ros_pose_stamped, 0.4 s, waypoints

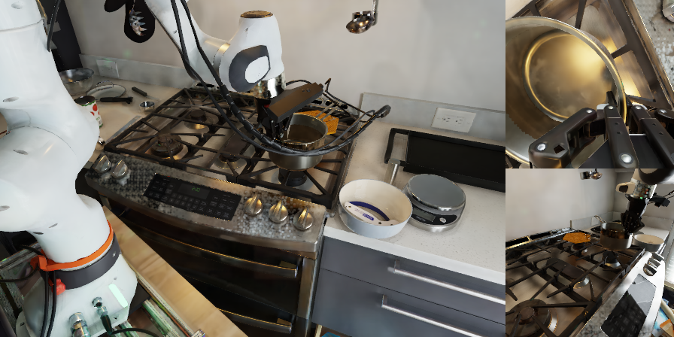R 524 -31 149, 18 -3 -98, -97 16 -19, 11. Camera -78 -522 640, 58 56 -60, 69 -73 -2
pose: {position: {x: 0.5241, y: -0.0308, z: 0.1493}, orientation: {x: -0.646, y: 0.758, z: -0.071, w: 0.061}}
gripper: {position: 0.0108}

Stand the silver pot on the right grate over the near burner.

pose: {position: {x: 0.5226, y: -0.0309, z: 0.1348}, orientation: {x: -0.646, y: 0.758, z: -0.072, w: 0.060}}
gripper: {position: 0.0005}
